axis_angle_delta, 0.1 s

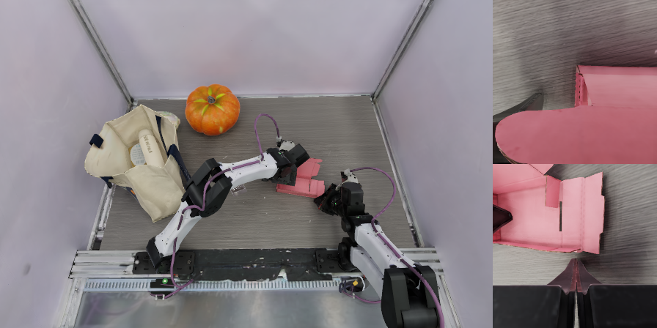R 218 -239 19, 72 25 -65, -15 -86 -49, 0. L 305 -95 20, 46 -6 -89, -17 -98 -3, 70. Camera -168 12 962, 50 1 -87, -1 -100 -2

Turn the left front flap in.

right position: 1.6 -0.1 0.6; rotation: -0.01 -0.95 -0.32 1.7
left position: 0.0 0.5 -0.9; rotation: 0.93 0.29 0.21 1.4; gripper: 7.0
